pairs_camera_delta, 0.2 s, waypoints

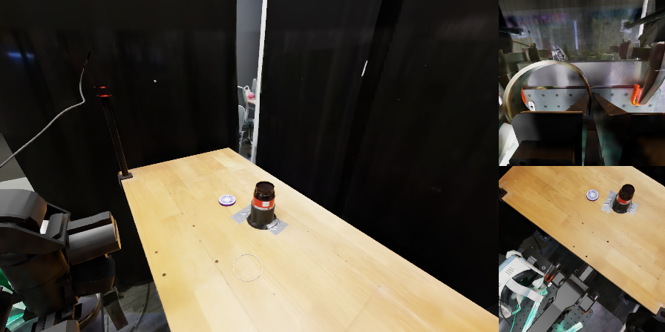R -318 284 361, -7 90 43, 54 40 -74, 2. Camera 485, 4 -89 -46

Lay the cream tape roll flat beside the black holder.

position x=+0 y=+0 z=+0 grip=-2
